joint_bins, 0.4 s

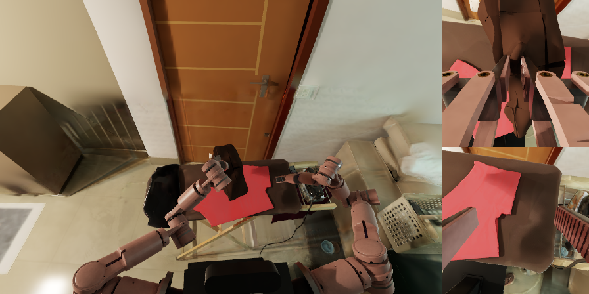R joints -41 53 85 -124 53 123 41, 467 -316 195, 54 9 -84, 16 -99 0, 81. L joints -157 -130 112 -68 11 108 -60, 510 5 251, 51 -18 -84, 0 -98 21, 12. Camera -58 46 1129, 62 -4 -78, -7 -100 -1

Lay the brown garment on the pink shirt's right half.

143 141 114 143 122 134 128 255 140 133 162 144 113 100 98 0
